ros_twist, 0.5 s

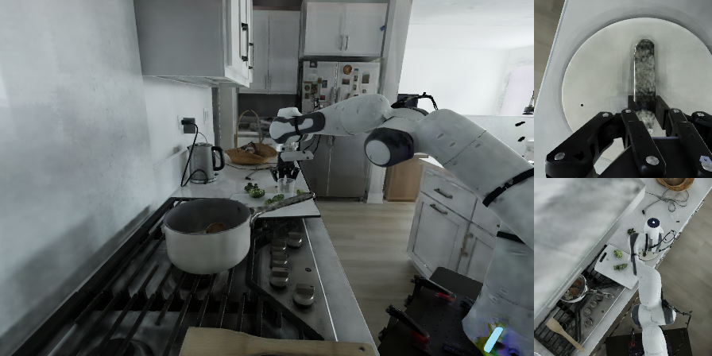R 776 -76 37, -1 0 -100, 35 93 -1, 24. Camera 50 744 421, 68 -67 -30, -69 -72 2

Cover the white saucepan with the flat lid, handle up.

twist: {linear: {x: 0.002, y: -0.008, z: 0.091}, angular: {x: -0.01, y: -0.11, z: 0.00}}
gripper: {position: 0.000}
